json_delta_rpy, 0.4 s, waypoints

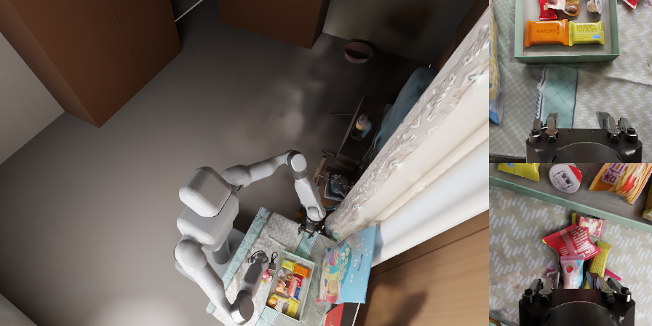R 297 -16 24, 0 0 -100, 39 -92 0, 42. L 461 301 130, 0 -20 -98, -100 -8 2, 56. Camera 367 -347 1858, -25 47 -84, 88 47 0

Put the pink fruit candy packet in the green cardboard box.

{"right": {"position": {"x": 0.6, "y": -0.2, "z": -8.0}, "rotation": {"roll": 0.0, "pitch": 0.0, "yaw": -0.1}, "grip": 0.47}, "left": {"position": {"x": 0.1, "y": -0.1, "z": 0.0}, "rotation": {"roll": -0.1, "pitch": 0.0, "yaw": 0.0}}}
